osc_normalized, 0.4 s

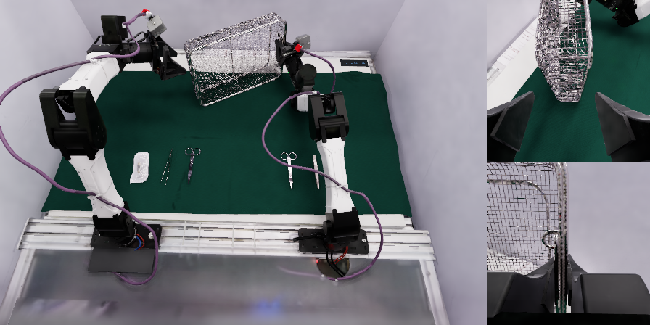R 685 -153 138, 81 41 41, 44 -90 2, 9. L 510 180 203, 42 -85 -32, -89 -46 6, 85. Camera -185 -47 869, 45 1 -89, 3 -100 0

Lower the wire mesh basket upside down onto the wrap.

[0.000, 0.000, 0.000, 0.004, 0.007, 0.001, 1.00, 0.072, -0.129, -0.034, 0.007, 0.002, 0.000, -0.99]
